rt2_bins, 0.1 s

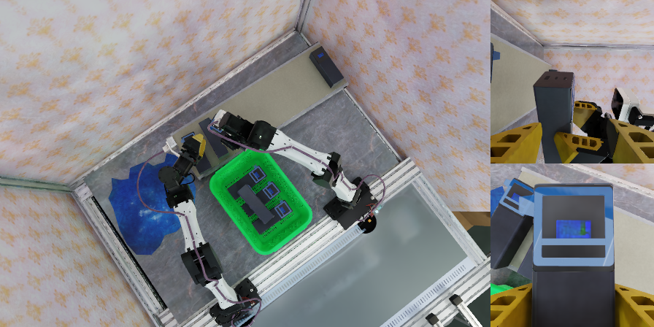R 477 -107 204, 44 12 -89, 27 -96 0, 55. L 523 -8 222, 28 -96 -5, 3 -4 100, 53. Camera 241 35 1424, 10 -9 -99, -66 -75 0

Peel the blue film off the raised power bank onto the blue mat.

0 128 128 128 128 128 128 218 128 126 128 128 128 128 111
